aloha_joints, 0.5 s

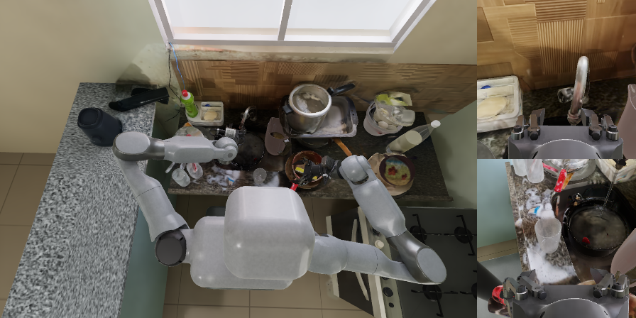R joints 52 -11 -86 122 40 -31 -64, 334 -233 167, 16 59 -79, 97 -26 0, 88. L joints 136 60 -89 -111 -128 -4 -58, 582 34 171, 77 -13 -62, -17 -99 -1, 57. Camera 13 9 1197, 35 1 -94, 3 -100 -1
[2.367, 1.045, -1.553, -1.932, -2.240, -0.072, -1.009, 0.64, 0.916, -0.187, -1.494, 2.130, 0.693, -0.540, -1.120, 0.99]

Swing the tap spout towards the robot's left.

[2.349, 1.026, -1.552, -1.977, -2.246, -0.075, -1.029, 0.63, 0.916, -0.187, -1.494, 2.130, 0.693, -0.540, -1.120, 1.00]
